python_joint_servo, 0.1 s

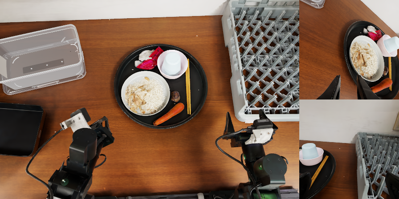R joints -3 0 1 -5 -4 -3, 243 -251 183, 100 1 -7, 2 -100 6, 94. L joints -18 37 20 -17 -8 -45, 253 183 144, 82 -15 -56, 22 -81 54, 22. Camera 28 47 893, 37 -2 -93, -5 -100 0
right.servo_j([-0.045, 0.006, 0.021, -0.090, -0.064, -0.055])
right.gripper.move(0.094)
left.servo_j([-0.320, 0.642, 0.352, -0.305, -0.137, -0.788])
left.gripper.move(0.022)

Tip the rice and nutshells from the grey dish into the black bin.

left.servo_j([-0.381, 0.792, 0.468, -0.360, -0.160, -1.080])
left.gripper.move(0.021)
